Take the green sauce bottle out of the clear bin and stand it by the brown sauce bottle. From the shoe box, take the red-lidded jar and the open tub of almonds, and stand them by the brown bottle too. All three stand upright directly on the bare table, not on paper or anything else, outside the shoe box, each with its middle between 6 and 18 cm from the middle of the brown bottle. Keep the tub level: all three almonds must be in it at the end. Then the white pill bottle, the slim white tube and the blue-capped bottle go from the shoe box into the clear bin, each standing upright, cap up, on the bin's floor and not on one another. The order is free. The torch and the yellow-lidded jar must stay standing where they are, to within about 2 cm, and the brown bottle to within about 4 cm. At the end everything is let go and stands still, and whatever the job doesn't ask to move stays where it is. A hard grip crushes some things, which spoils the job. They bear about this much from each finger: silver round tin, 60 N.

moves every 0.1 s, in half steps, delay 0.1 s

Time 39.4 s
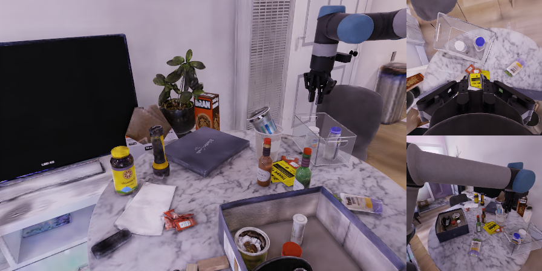C527 R600584476499600503538503408028

R498496500
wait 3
R487502493500496500500
R454512471500484500500
R410526438500464502500
R368540400500444504500
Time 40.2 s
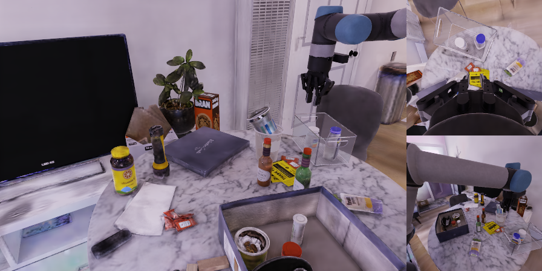C527 R592586471498600503547503412028

R342550363501428506500
R327558326501416506500
R328564296503408506500
R339568273503404506500
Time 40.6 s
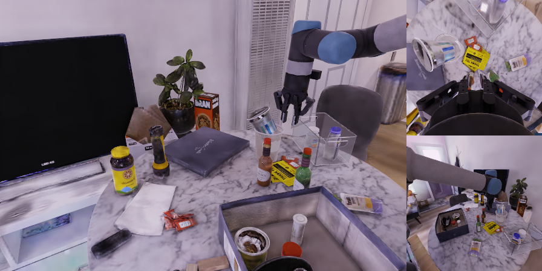C527 R562596442494600501584506446028

R360568256503402508500
R387564251503404508500
R417560260503410508500
R443554281503420506500
